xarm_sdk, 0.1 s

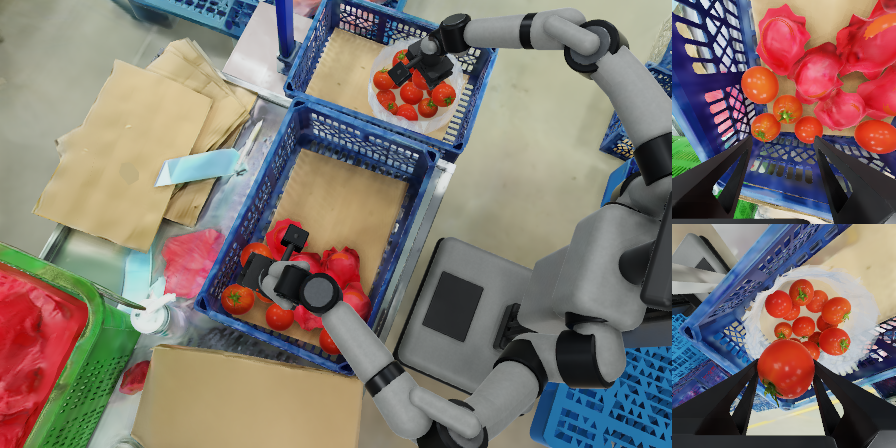R 440 -394 239, -3 2 -100, 83 -56 -4, 61. L 550 238 379, 22 -1 -98, -98 2 -22, 75. Camera 366 327 1448, 10 -23 -97, -92 -40 0
right.set_servo_cartesian([439.8, -394.3, 238.7, -177.7, 0.1, 55.7])
right.set_gripper_position(579)
left.set_servo_cartesian([550.1, 238.4, 378.9, -167.3, -0.3, -91.2])
left.set_gripper_position(710)

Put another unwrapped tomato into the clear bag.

right.set_servo_cartesian([435.8, -410.9, 179.4, -179.3, 0.4, 54.6])
right.set_gripper_position(554)
left.set_servo_cartesian([555.2, 238.1, 341.4, -170.0, -0.6, -89.2])
left.set_gripper_position(707)
